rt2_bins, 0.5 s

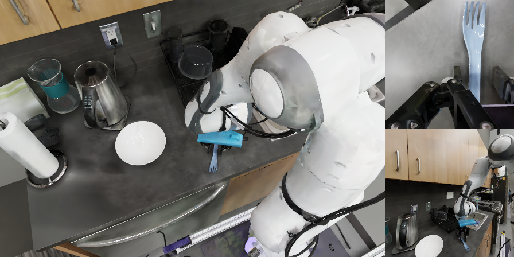R 334 26 149, -20 14 -97, 57 82 0, 42. Camera -47 284 1070, 47 -21 -86, -42 -91 -1

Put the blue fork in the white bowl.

0 128 128 128 128 128 129 149
